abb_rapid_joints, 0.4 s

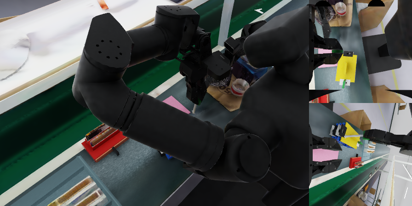R joints -31 -84 59 -132 -41 -4 29, 324 -66 170, 14 89 -44, 98 -5 21, 29. L joints 54 149 68 -124 23 -16 -69, 239 15 233, -12 -12 -99, 16 98 -14, 9. Camera -56 497 862, 47 -44 -77, -69 -73 0
T_ROB_R: MoveAbsJ [-30.6,-84.2,58.8,-131.9,-41.0,-4.3,29.0], vmax, fine, tool0;
T_ROB_R: g_MoveTo 29.5;
T_ROB_L: MoveAbsJ [54.3,148.7,67.9,-123.6,23.1,-16.4,-68.7], vmax, fine, tool0;
T_ROB_L: g_MoveTo 9.0;

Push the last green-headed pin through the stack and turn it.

T_ROB_R: MoveAbsJ [-30.6,-84.2,58.8,-131.9,-41.1,-4.4,29.1], vmax, fine, tool0;
T_ROB_R: g_MoveTo 30.0;
T_ROB_L: MoveAbsJ [58.9,159.9,67.1,-113.2,29.3,-22.4,-77.0], vmax, fine, tool0;
T_ROB_L: g_MoveTo 0.0;
